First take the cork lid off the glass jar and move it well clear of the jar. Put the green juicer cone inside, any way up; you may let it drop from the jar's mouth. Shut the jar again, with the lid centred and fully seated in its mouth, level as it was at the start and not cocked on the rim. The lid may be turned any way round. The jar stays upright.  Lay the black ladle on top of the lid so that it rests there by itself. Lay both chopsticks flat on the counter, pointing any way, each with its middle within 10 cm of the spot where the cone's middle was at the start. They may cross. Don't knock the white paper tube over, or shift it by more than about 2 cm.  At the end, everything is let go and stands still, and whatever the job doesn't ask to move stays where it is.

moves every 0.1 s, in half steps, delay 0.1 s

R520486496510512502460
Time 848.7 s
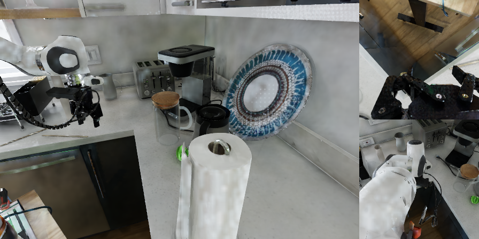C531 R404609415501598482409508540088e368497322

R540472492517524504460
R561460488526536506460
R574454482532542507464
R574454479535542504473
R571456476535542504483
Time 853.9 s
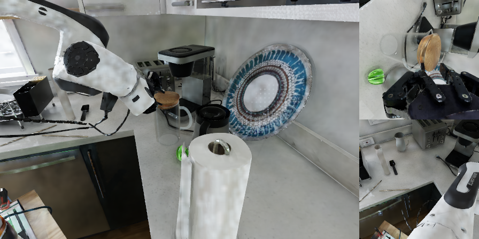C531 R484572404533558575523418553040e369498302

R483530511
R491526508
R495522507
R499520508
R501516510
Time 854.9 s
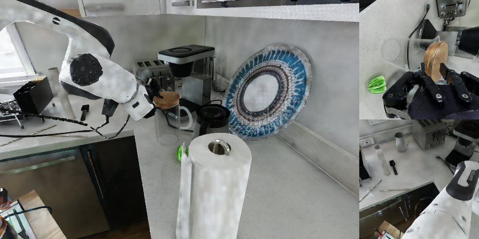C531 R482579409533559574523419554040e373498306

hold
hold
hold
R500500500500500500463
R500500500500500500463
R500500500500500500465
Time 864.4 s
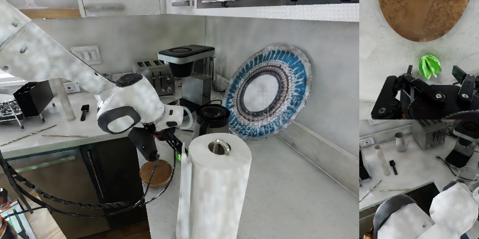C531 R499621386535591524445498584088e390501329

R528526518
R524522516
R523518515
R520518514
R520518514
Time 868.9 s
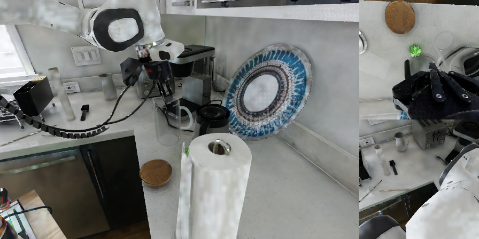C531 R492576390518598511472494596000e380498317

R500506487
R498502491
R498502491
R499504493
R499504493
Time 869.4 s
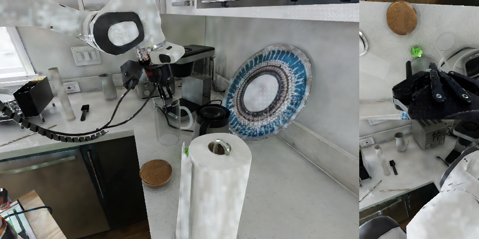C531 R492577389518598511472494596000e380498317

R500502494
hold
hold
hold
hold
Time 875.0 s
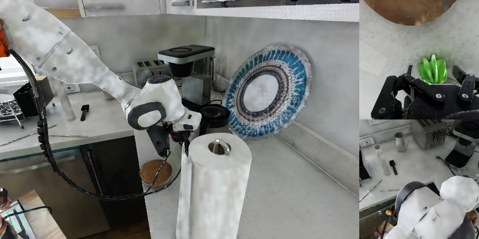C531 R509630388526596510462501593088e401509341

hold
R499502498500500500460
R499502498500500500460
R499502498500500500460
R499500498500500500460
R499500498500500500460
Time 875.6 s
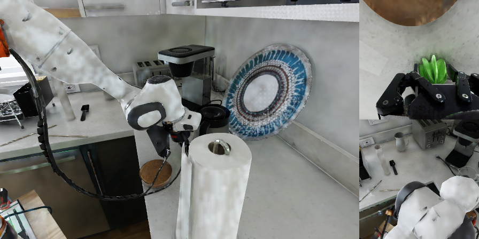C531 R509631388526596510462501593064e401509341

R499500498500500500460
R499500498502500499460
R499500498502500499460
hold
hold
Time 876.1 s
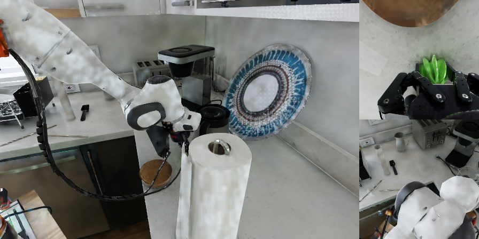C531 R508631388525596510462500593061e401508341

hold
hold
R492466491500502500490
R479430481500504503490
R469390466498510507490
R458362457498516513490
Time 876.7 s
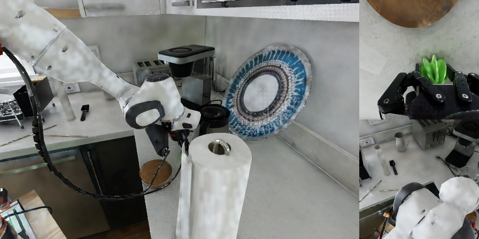C531 R508627387525596510462500593061e399507338

R456346464497520515490
R460342471497522515490
R469342492495522515490
R478344508492524515490
R486352533490526513490
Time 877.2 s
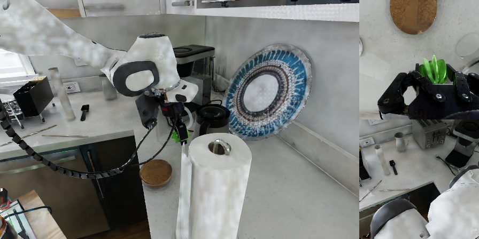C531 R500599382517598510470496595061e388500325

R490360550488526513490
R488380576488526513490
R485394594488526513490
R485430602486524512490
R487458605488524510490
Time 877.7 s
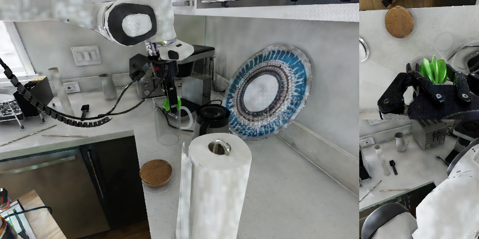C531 R493574393509599507481494598061e386500324

R490480603488522510490
R501492572488520508490
R499504569488518508490
R494510570490518506490
R488512573491518508490
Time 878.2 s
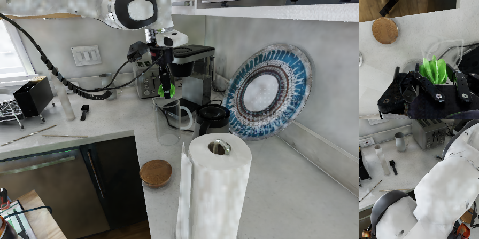C531 R489571408503600504488496599061e390502334

R490510566491518505490
R498520547493516504490
R503526529491514502490
R507530518493512501490
R507528515493510501490
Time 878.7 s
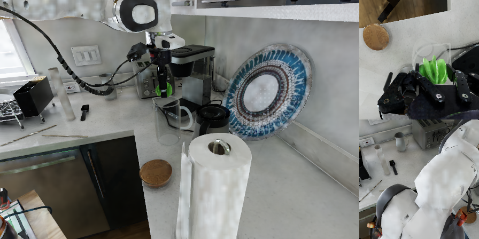C531 R486575417500600503493498600061e392504339

R507526515494510500490
R507524515496510498490
R507524515496510498490
R507526515497510497490
R507526515497510497490
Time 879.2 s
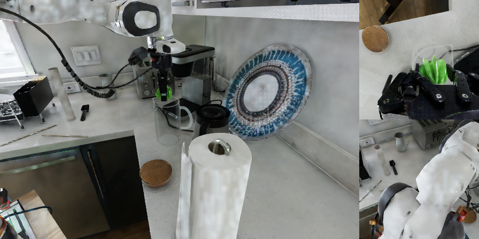C531 R485578417499600501494499600061e393505341

R507520515497508497490
R506514513497508497490
R509510513497508497490
R508508512497508497490
R508508512497508497490
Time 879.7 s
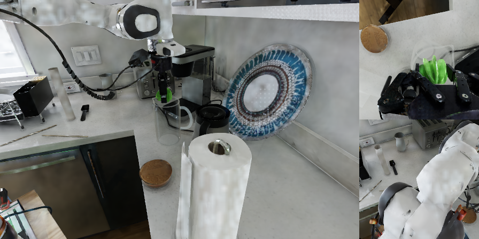C531 R485580418499600501494499600061e393506342

R509508511499508498490
R509506508
R508502504
R507496502
R506494500
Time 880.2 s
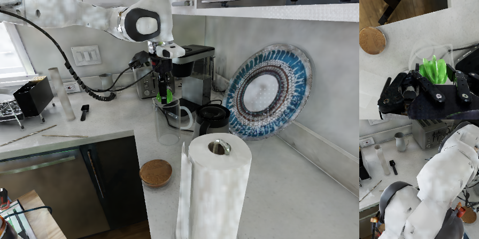C531 R486582419499600500498500600061e393506343

R504494499
R502496499
hold
R496502498
R496502498
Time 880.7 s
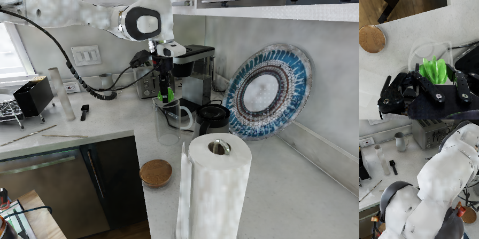C531 R487581419500600500498500600061e394506343

R495500497
R495500497
R495498497
R496498498
hold
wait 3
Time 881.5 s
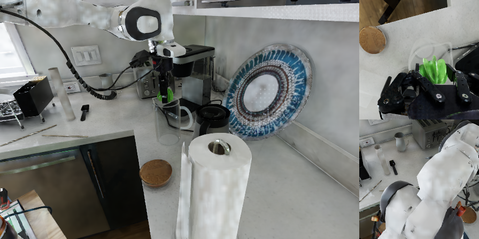C531 R486581419500600500498500600061e394506343

hold
R499500498500498500515
R499500498500498500515
R499500498500498500515
R500500497500498500510
hold
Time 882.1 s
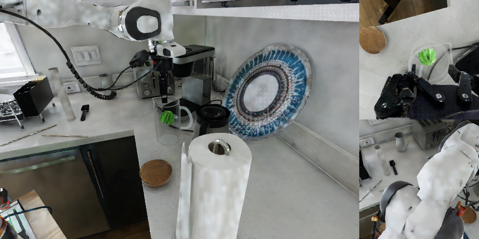C531 R486581419499600500498500600075e394506343

hold
hold
hold
hold
hold
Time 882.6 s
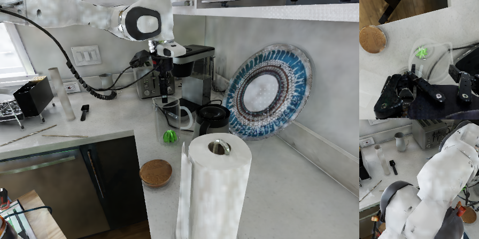C531 R486581419500600500497500600076e393506343

hold
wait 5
R493478470509504498460
R485456439519508497460
R477456414527510495460
R471464404532510494470
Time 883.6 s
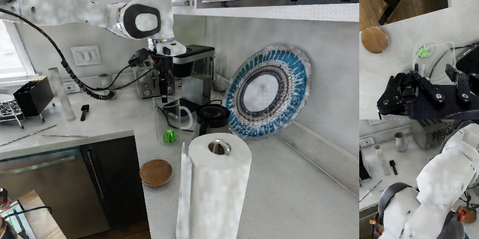C531 R487578415500600503499497600060e392505339

R463480400535508494479
R465496430526506494489
R464508436526506494500
R466514435526506494500
R469518424529508491500
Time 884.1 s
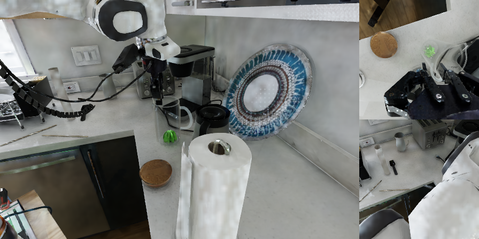C531 R483573399502598518505482598034e382498319

R475514440523506493500
R474516438526506494500
R473520437528508492500
R475526427532510491500
R479520444525508492500
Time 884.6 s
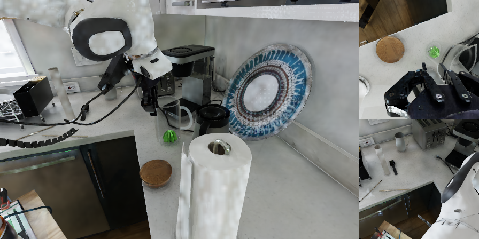C531 R479577386505595531509469595034e374498303

R478526443526508491500
R479532444528508492500
R480542436531510490500
R486532449525508492500
R486534449525508492500
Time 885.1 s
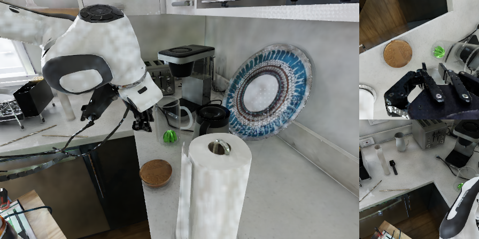C531 R476584373508590543512456589034e367501291

R487538451526510491500
R490548442531512490500
R491538455523510491500
R491542455523510491500
R494544456525510489500
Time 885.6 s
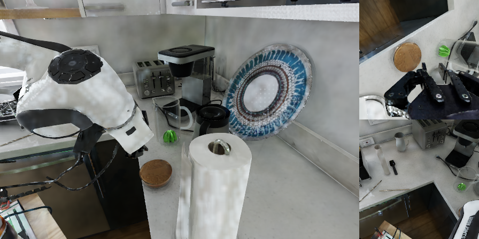C531 R473593363512583555515444581034e362505281

R496556449528512489500
R499542462522510492500
R499544464523510491500
R504546468526512491500
R506556464528512489500
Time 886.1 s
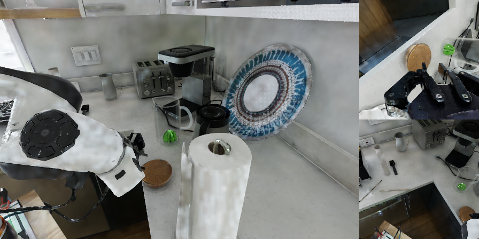C531 R471603354516574565517433572034e360509272

R506568461529514491500
R506566464529514491500
R509550474523512491500
R516540494519510492500
R523530512513508491500
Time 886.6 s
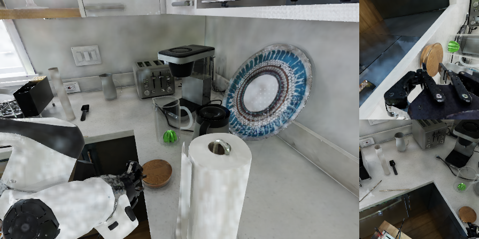C531 R470617348521563575519422560034e364517261

R526524518509508492500e549530469
R527520519503508495500e548520480
R527516514500508494500
R528514508498508494500
R529510504500508494500
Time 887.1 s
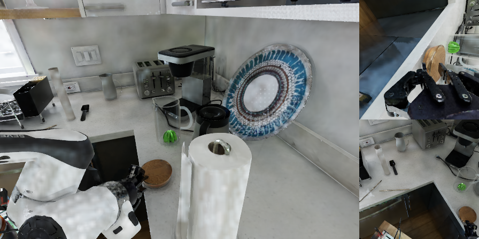C531 R470622352522559578519419556034e372521256

R529508504500508494500
R531506503500508494500
R533504501500508494500
R531502497500508494500
R532498491500508494500
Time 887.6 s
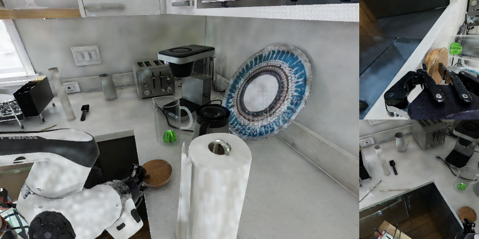C531 R471625355522559578519419556034e377523255

R532496488500508494500e510502499
R531494487499508493500e507502499
R530494485498508494500
R530494485498506494500
R524494488499506496500
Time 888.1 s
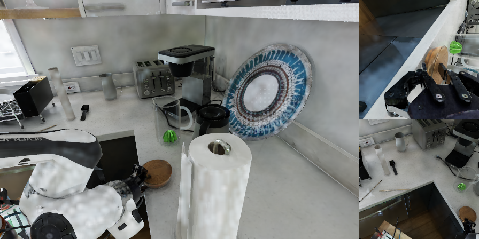C531 R472625355523558578519419555034e378523255

R516496494
R507500496
hold
hold
hold
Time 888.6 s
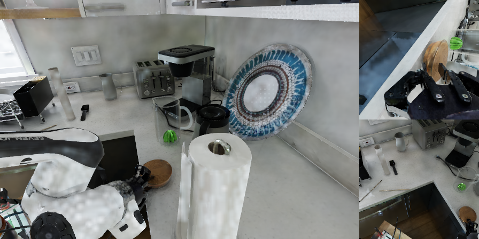C531 R475624354526559577519419556034e378523255

hold
R498500501500500500469
R498500501500500500469
R498500501500500500471
R497502500498500501479
R497502500498500501480
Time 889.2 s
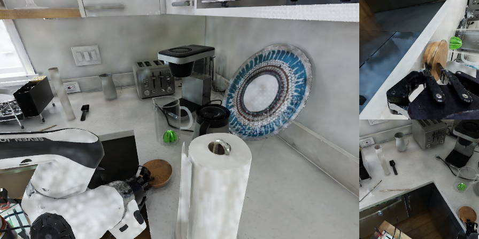C531 R475624354526558577519419555024e378523255

R497502500498500501480
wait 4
R499462508496500501490
R499424517494500502490
R499388530491502505490
R494374536487504509490
R491374539483504511490
R492376541482504513490
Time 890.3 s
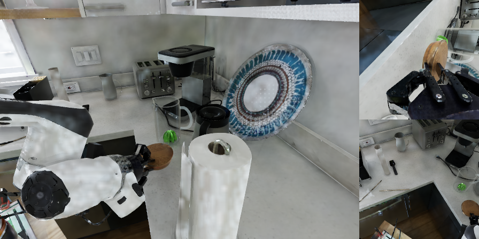C531 R476606360528559575518420557024e370517261

R497376539483504514490
R501374538482504513490
R505374540482504513490
R505374543482506513490
R507382557482506513490
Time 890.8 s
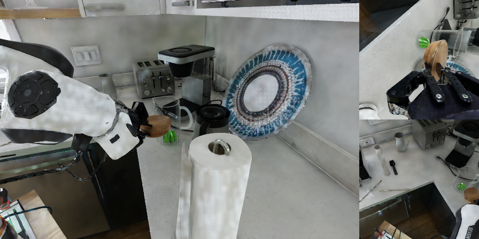C531 R476580370528566570522425562024e357508275

R509390569482506513490
R511424577482506513490
R513454581482506513490e528460586
R516480581482506513490e535462588
R517498582482506513490
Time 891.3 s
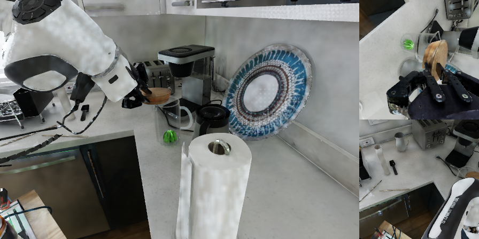C531 R476561385528571565525429566024e356504284

R520506585482506513490
R519510568486506512490
R521520558488504510490
R520526548489504509490
R518526540492504506490
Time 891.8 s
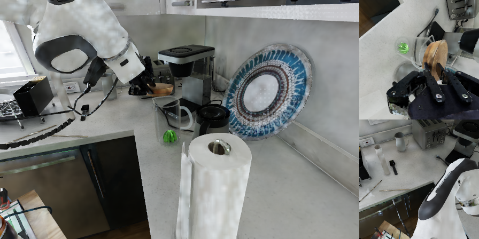C531 R478561399526576560528435570024e363499296

R517526535495504507490
R517526530497504505490
R515524524498504504490
R515522521
R511516517
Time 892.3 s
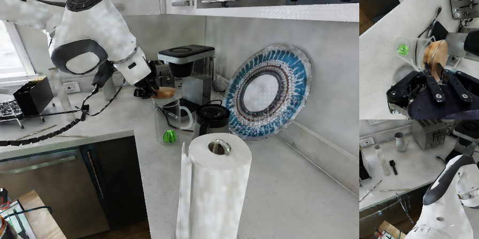C531 R480566405525578558529437572024e367498301

R512514514
R510514512
R510516512
R510516512
R509514511
